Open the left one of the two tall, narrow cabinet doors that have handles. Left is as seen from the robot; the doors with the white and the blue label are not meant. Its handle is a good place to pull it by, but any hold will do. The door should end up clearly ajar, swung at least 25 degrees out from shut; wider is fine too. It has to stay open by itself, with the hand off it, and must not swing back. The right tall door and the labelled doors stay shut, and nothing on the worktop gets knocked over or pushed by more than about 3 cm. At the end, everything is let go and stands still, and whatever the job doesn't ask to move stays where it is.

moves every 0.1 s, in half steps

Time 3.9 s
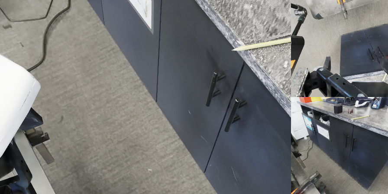C561 R480597288523597503474503597084e349519253

R510520516495498495500
R523538533490496492500
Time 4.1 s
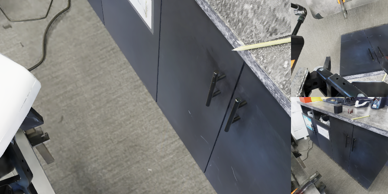C561 R480597289524597503474503596084e349519253

R544576565482494486500
R560606588476494481500
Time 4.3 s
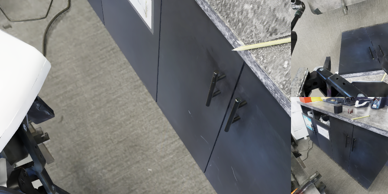C561 R483602294528596500472508596084e353517256

R571628603475492482500
R577638610475490484500
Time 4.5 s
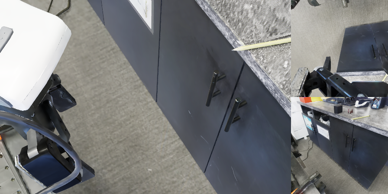C561 R486608300532595496471514595084e358514259

R582640607480490487500
R588638607484490488500
